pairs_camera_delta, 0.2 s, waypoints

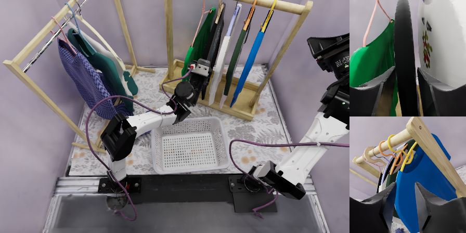R 413 -217 564, -1 -89 45, 77 28 57, 30. L 122 -222 792, 34 -93 14, 93 32 -15, 35. Camera 943, -2 -52 -86

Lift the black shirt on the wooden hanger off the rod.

R: position x=+0 y=+0 z=+0 grip=+1 | L: position x=+3 y=-8 z=+4 rotation rx=+0.1 ry=+1.3 rz=+0.8 grip=-1
